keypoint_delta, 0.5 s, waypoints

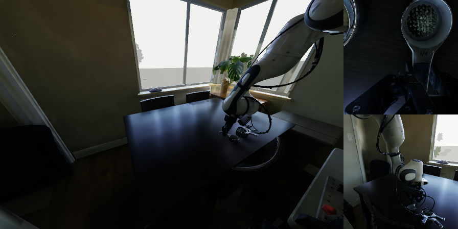R 410 482 617, -3 100 1, -78 -2 -63, 26. Camera 504, 0 46 89, 100 0 0

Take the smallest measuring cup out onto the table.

R500502500519501519473499481
